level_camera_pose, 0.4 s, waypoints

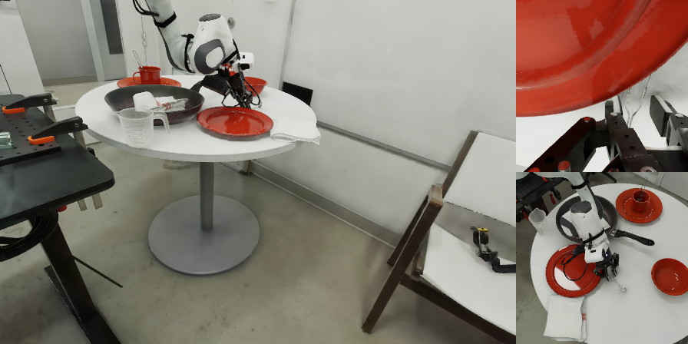R -15 326 1000, 37 87 33, -67 0 74, 33. Camera 340, 6 53 85, 99 -11 0
R496581500537587533433500574033

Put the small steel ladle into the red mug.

R496582500536587533433500574000
